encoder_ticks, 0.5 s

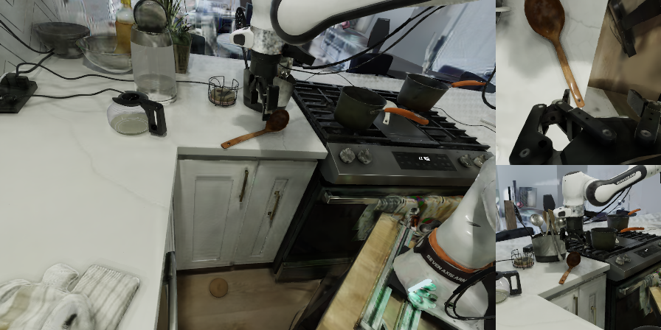R joints 9 6 3 -107 -6 112 -47, 574 105 135, -2 -10 -100, -88 48 -3, 84. Camera 222 624 444, 44 -64 -63, -74 -66 16
2153,2119,2085,833,1985,3323,1509,84

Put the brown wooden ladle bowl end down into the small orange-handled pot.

2168,2235,2104,968,1943,3280,1394,84
